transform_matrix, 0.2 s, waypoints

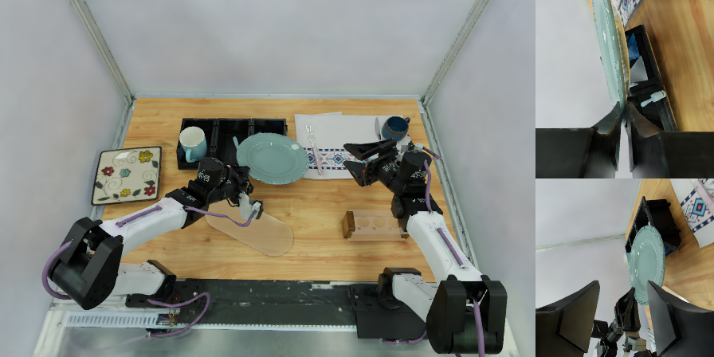R 328 -197 224, 85 44 -29, -24 -15 -96, 55. L 318 85 147, 55 -68 -50, -38 33 -86, 7. Camera -172 10 947, 51 2 -86, 2 -100 -1
right matrix: 0.467 -0.245 0.850 0.328 -0.884 -0.149 0.443 -0.197 0.018 -0.958 -0.286 0.224; gripper: 0.055
left matrix: -0.745 -0.382 0.547 0.318 -0.662 0.325 -0.675 0.085 0.081 -0.865 -0.495 0.147; gripper: 0.007

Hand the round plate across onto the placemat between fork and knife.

right matrix: 0.516 -0.263 0.815 0.313 -0.857 -0.158 0.491 -0.166 0.000 -0.952 -0.307 0.218
left matrix: -0.776 -0.257 0.576 0.344 -0.630 0.269 -0.728 0.076 0.032 -0.928 -0.371 0.196; gripper: 0.000
